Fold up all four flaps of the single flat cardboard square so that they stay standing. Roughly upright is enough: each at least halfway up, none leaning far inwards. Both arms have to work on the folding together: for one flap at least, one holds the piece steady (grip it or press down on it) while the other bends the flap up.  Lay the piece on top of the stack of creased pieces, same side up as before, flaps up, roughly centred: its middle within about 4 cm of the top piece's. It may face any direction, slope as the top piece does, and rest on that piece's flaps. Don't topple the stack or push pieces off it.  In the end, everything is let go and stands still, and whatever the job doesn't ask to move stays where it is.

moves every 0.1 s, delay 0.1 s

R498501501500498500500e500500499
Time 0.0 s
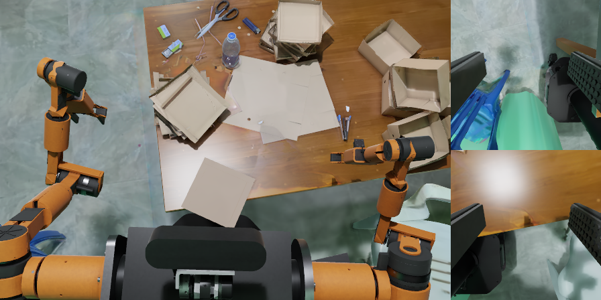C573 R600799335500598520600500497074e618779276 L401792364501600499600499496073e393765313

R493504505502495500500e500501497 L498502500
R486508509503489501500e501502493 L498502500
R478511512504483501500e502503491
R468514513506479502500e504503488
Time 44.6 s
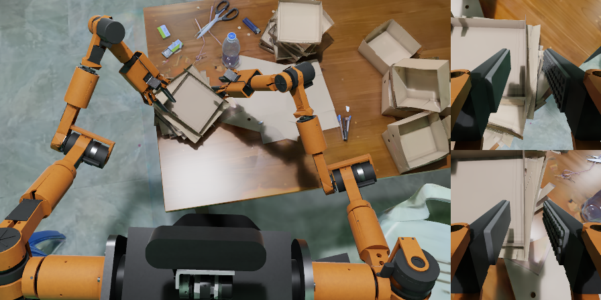C573 R499793397450578537557497582032e579764310 L461790377545585472443503418032e403745331

hold
hold
hold
hold
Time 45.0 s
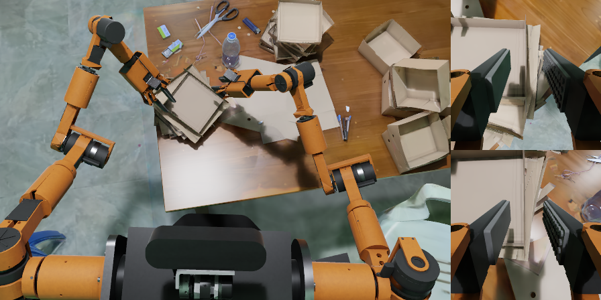C573 R499793397450578537557497582032e579764310 L461790377545585472443503418032e403745331

done
